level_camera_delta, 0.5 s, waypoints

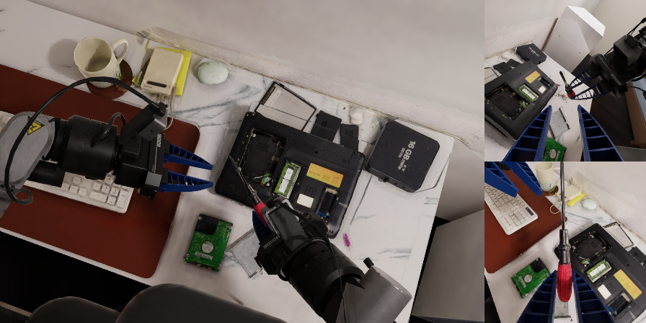R 37 997 144, -44 67 60, 81 2 58, 20. L -63 938 197, 93 33 -16, 5 -55 -84, 35. Camera 1177, 0 97 23, 100 0 0

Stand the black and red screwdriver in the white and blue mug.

R493496509505497501480 L512496501499505498499
